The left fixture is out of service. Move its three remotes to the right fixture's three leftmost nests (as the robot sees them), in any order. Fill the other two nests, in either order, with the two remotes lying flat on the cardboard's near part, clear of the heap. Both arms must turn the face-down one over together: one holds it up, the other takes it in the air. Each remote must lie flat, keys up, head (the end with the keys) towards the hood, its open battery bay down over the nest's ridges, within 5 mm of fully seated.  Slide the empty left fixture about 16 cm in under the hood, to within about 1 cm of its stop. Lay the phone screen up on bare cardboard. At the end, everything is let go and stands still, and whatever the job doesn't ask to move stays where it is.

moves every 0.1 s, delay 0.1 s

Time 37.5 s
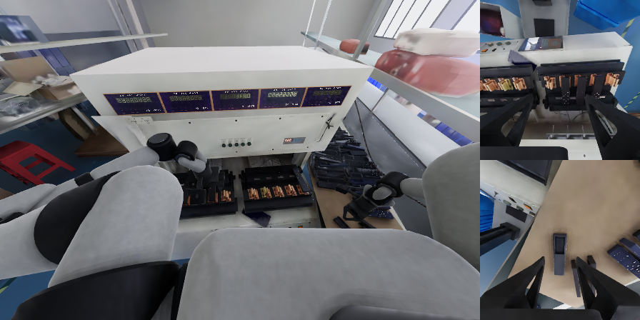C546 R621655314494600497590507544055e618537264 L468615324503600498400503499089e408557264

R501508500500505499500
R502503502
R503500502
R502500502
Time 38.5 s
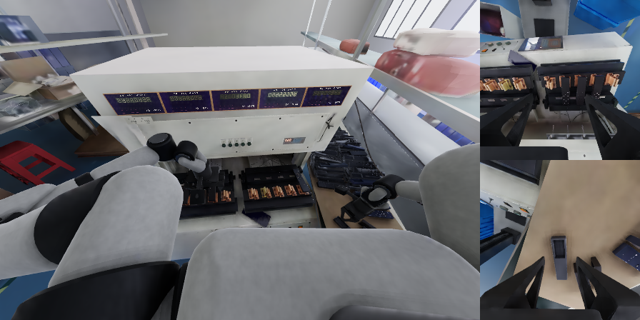C546 R621657314494600497591506540055e618541265 L468615324503600498400503499089e408557264

R498508500500498500500
R495516500500495500500
R494521499499494501500
R494522499499496501500
R496519500
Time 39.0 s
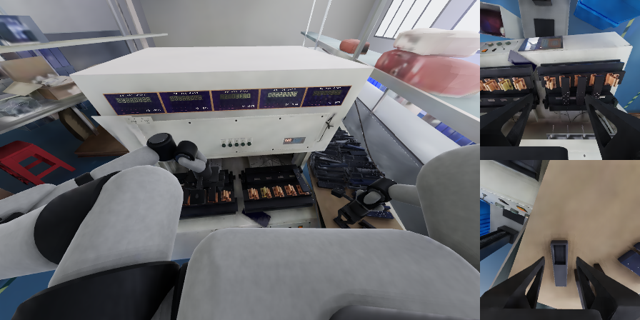C546 R620664314495600496590506544055e617545267 L468615324503600498400503499089e408557264

R497516499
R498513500
R500512500
R499507501500499501468
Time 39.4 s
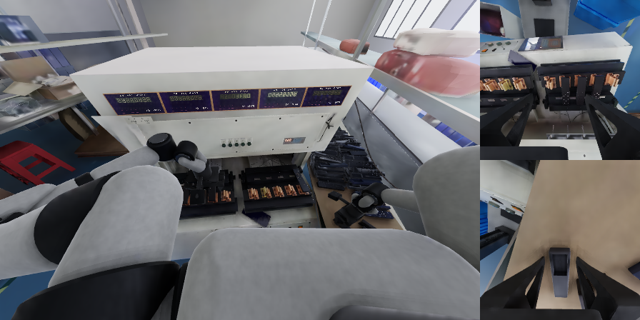C546 R620669314495600496590506544055e616550268 L468615324503600498400503499089e408557264

R498503499500499501468
R498500500500498501481
R499500500500498501489
R499500500500499501489
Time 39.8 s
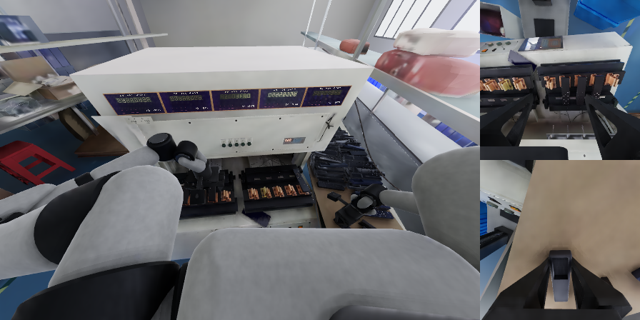C546 R620670314495600496589506544034e616551268 L468615324503600498400503499089e408557264

R499499500500499500489
hold
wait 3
R499491500 L509499501497498497473
R499481500 L519498502494495494473
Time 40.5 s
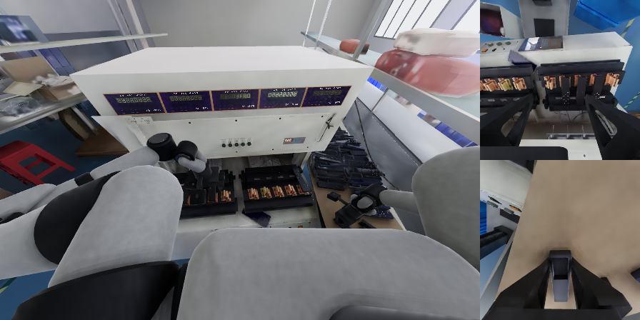C546 R619670314494600496589507546034e616549267 L469615324504600497400504499076e409558266

R501464501501500500490 L533495505490492490486e509505518
R504452500 L542493507488490487500e512504522
R498446502506498503490 L552490511486487484500
R491445504511496507490 L561489511483486481500
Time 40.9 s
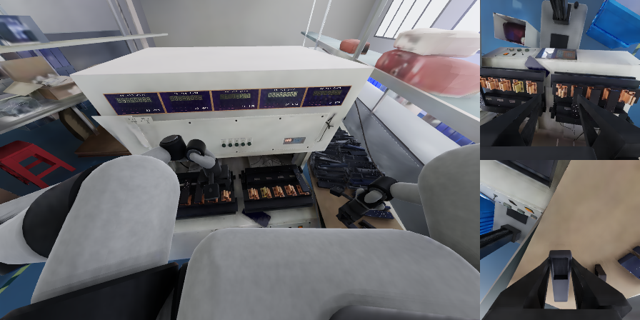C546 R617653315492600500587507549034e618537263 L485614325523596481404519481061e414562272

R479451504517492512490 L565491507481486479500e523519524
R472456505522489515490 L564492507481486480500e522514522
R469462504523488516490 L563489511482485480500
R471467503523488515490 L565489511481485480500
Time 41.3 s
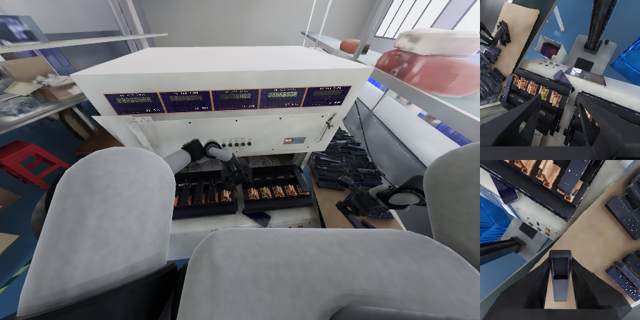C546 R604635319468591527576508564034e618521254 L510612328553577465418535454061e423571280

R470469505524488515490 L567490506480486479500e529525512
R466471503523487516490 L566493505480485479500e531526508
R465472502523487516490 L559493506482486482500
R468472504524487516490 L555491506483487482500
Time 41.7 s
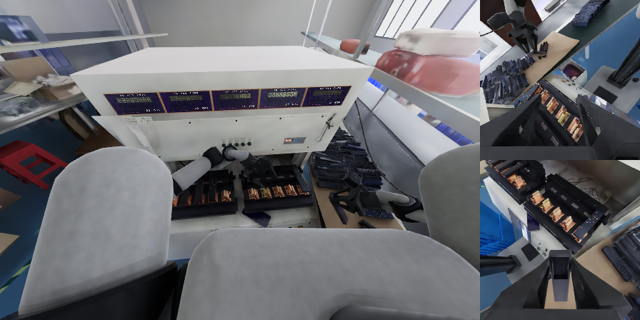C546 R590623322445570546563499578034e617518251 L532609331576553461438539432061e433580283

R470474504523488516490 L545495502485490486500
R467474506523488516490 L535497501488493489500
R467475507523488516490 L526496503491494491500
R470476509522490515490 L522497502493495492500
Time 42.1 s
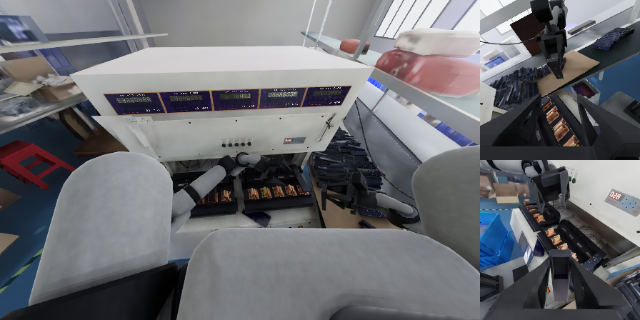C546 R574609323419533550546481587034e618526254 L550606333589530465456535417061e444589283

R476481507518492512490 L513499500495497496500
R479484505515493511490 L506500499497499499500
R487489505510496507490
R492493505507498505490
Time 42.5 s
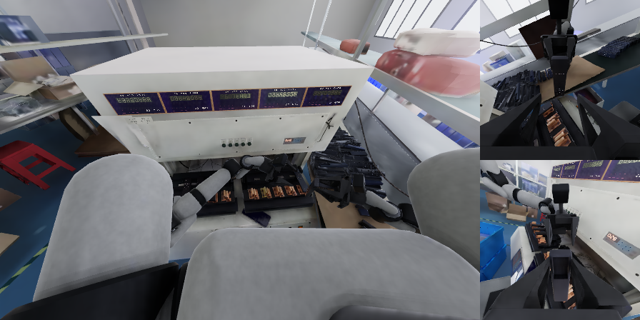C546 R565602325411509544539469587034e619535258 L553607333591526466459533415061e447591282

R498496504504500503490
R502500504
R502501502
R503501502
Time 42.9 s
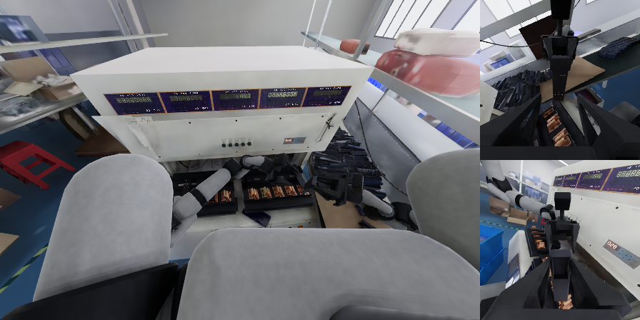C546 R563601325410506543539467586034e619537259 L553606333591525466459533415061e447591282

R503500503
R503500503
R502500502
R501500502
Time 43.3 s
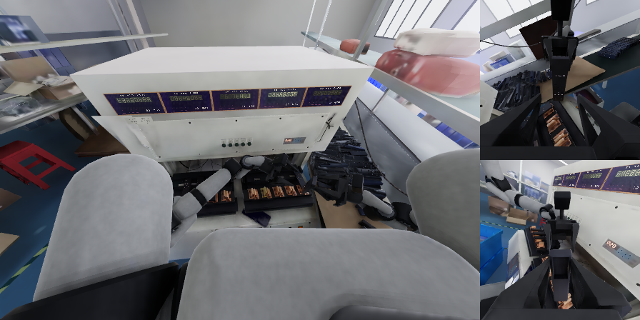C546 R564601326410506544539466586034e619537259 L553606333591525466459533415061e447591283

hold
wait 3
L508502497500500498500
L517503494501501497500
L524504490501501497500
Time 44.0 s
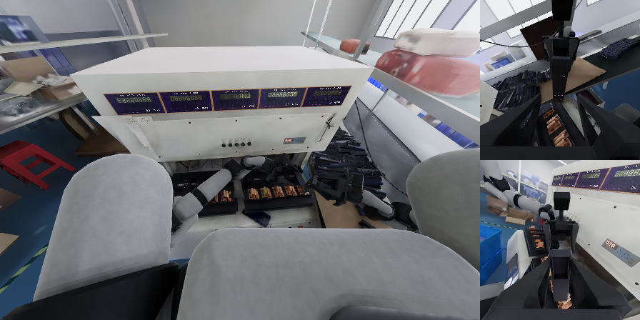C546 R564601326410506544540466585034e619537259 L556607332591523466460533415061e449592283

L525504491501501497500
L522504492
L518505493
L515504494
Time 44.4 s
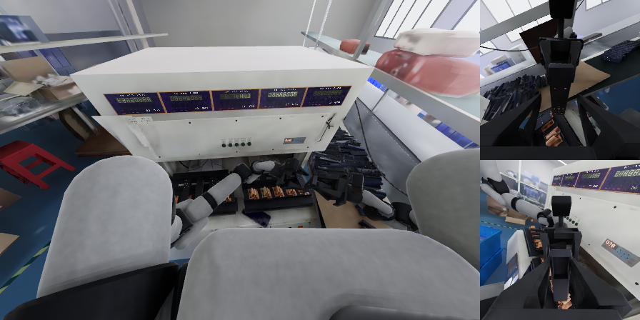C546 R564601326410506544540466585034e619537259 L565609328591521465460534415061e455594283

L514504495
L508503497501500500462
L502502499501500500462
L499502501501500501476
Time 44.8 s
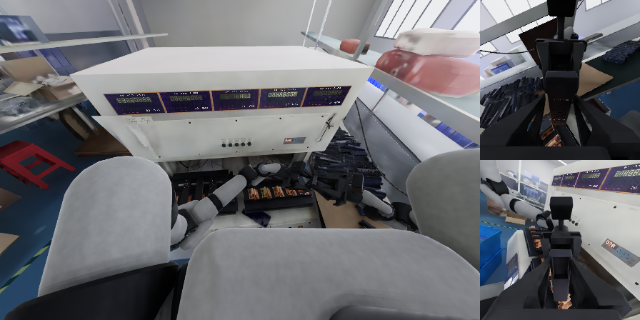C546 R564601326410506544540466585034e619537259 L569609327591520465460534415041e457595283

L499502501501500501490
L499502501501500501490
L499502501501500501490
L499502500
L499502500
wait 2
R499500499500500500537
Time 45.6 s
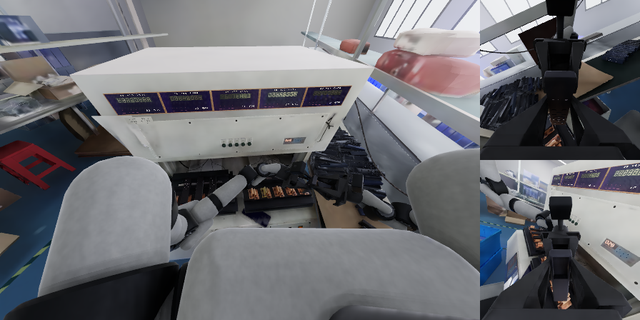C546 R564601326411506544540466585034e619537259 L569609327591521465460535415034e457595283

R499499500500500500537
R500500500500500500526
R500499500500500500506 L500498500
hold
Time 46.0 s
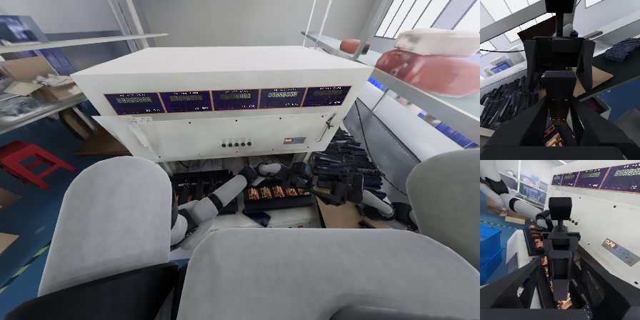C546 R564601326410506544540466585068e619537259 L569610327591522465459535416034e457595283

hold
hold
R508499496
R515499492
R531500486
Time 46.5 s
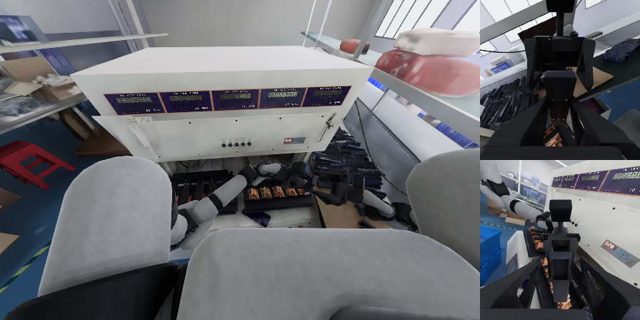C546 R566600325410504544540466585068e619537259 L569609327591521465460535416034e457595283

R542501482499500498500
R543507482499498491521 L500503502503501503490
R537511484500495485521 L500506505506502506490
R529513490502491478512 L500511511513505512490
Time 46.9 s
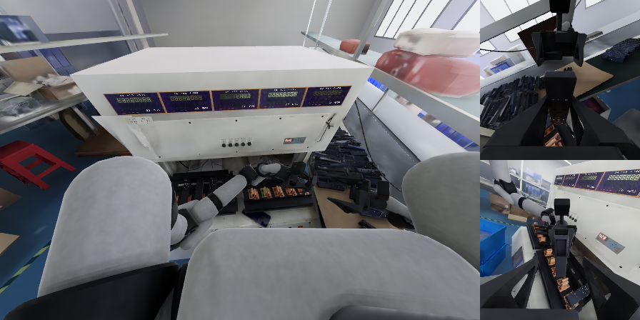C546 R581602318410513542534463586087e619533257 L569611328590525465458536416034e458593285

R522517492502489473500 L501513514517508516490
R519517499503490471500 L501513518520509519490
R517517501503489470500 L501515520522510521490
R514515502503488471500 L501517520523511522490
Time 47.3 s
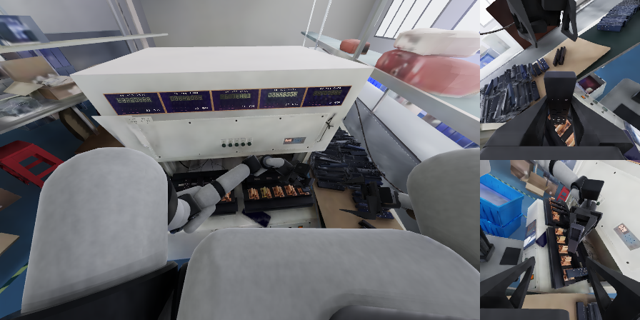C546 R588611315417549526501454589088e619526256 L568619334575556466439541432034e461586293

R514515502504488471500 L501516521523511522490
R515516502504489471500 L501515521523511522490
R514515502504489471500 L501514522523511522490
R515515501503488470500 L502514522523511521490
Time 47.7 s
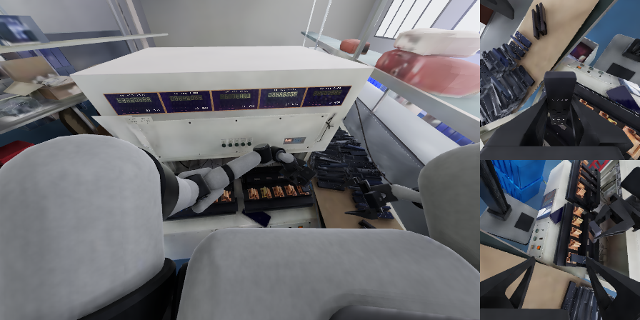C546 R594618316440578518468456584088e618519254 L567628343548585479418535455034e468576302

R515517498502488470500 L502514522523511521490
R515518497502488471500 L502516521523511522490
R515518497501488471500 L501516521523511522490
R514515498501490472500 L502519519521510520490
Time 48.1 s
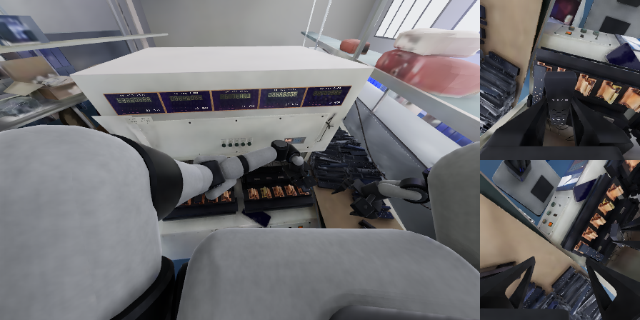C546 R600626315475596512438475575088e617515252 L566637351517598504404518477034e480568306

R513514499502490474500 L502523518519509518490
R511511498501492480500 L503527514514507513490
R509509499501494484500 L505528510510506509490
R506508499500496488500 L506523503505504504490
